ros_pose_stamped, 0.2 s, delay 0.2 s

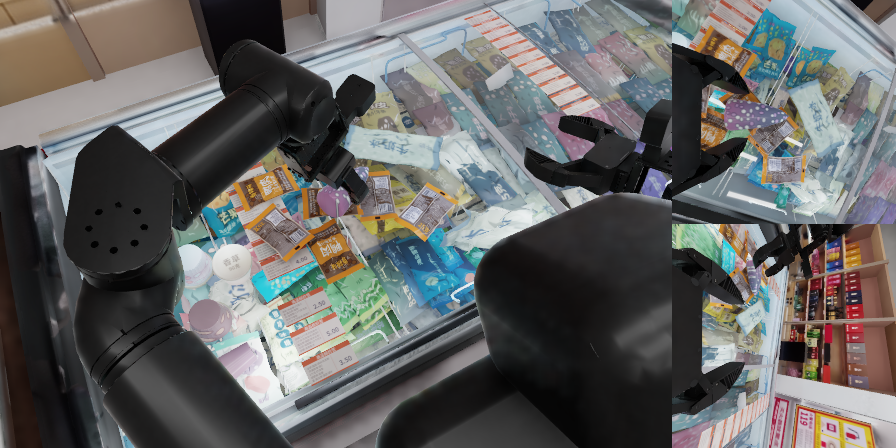R 373 -329 171, 93 26 -26, 27 -96 0, 94. L 491 -24 64, 14 -28 -95, -90 -45 0, 77. Camera 55 204 757, 46 -23 -86, -45 -89 0
right_pose: {position: {x: 0.3727, y: -0.3287, z: 0.1712}, orientation: {x: -0.786, y: -0.109, z: -0.603, w: 0.084}}
right_gripper: {position: 0.0944}
left_pose: {position: {x: 0.4905, y: -0.0238, z: 0.0643}, orientation: {x: 0.840, y: -0.520, z: 0.134, w: 0.084}}
left_gripper: {position: 0.0765}

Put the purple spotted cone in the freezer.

left_pose: {position: {x: 0.4937, y: -0.0287, z: 0.0451}, orientation: {x: 0.840, y: -0.520, z: 0.132, w: 0.083}}
left_gripper: {position: 0.0768}
